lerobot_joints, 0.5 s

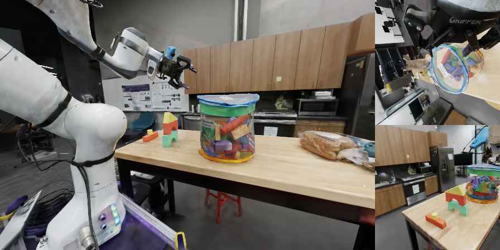R joints 10 -50 -2 -152 -66 119 -146, 416 -118 380, 51 -71 -48, 23 65 -72, 88. Camera -163 -468 308, 81 55 -21, 55 -83 -4
{"j1.pos": 10.1, "j2.pos": -50.0, "j3.pos": -2.0, "j4.pos": -151.6, "j5.pos": -66.2, "j6.pos": 118.6, "j7.pos": -146.5, "grip.pos": 100}

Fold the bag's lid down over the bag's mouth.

{"j1.pos": 11.8, "j2.pos": -50.3, "j3.pos": -3.0, "j4.pos": -150.5, "j5.pos": -64.2, "j6.pos": 116.5, "j7.pos": -148.2, "grip.pos": 100}
